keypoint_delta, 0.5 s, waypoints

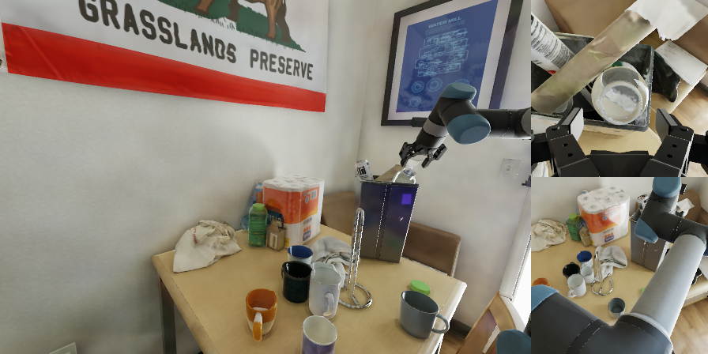R 575 102 847, 6 82 57, 99 0 -11, 68. Camera 540, 1 20 98, 100 -4 0

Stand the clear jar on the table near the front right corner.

R506533525491499499500502498
